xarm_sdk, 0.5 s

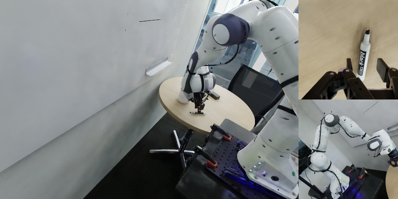R 373 -339 42, -22 -22 -95, 74 -67 -2, 45. Camera 165 678 685, 42 -71 -56, -77 -61 19
arm.set_servo_cartesian([372.5, -338.5, 42.0, -178.7, 18.1, 48.5])
arm.set_gripper_position(442)

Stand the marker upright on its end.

arm.set_servo_cartesian([368.7, -352.4, 18.2, -179.5, 35.4, 48.0])
arm.set_gripper_position(445)
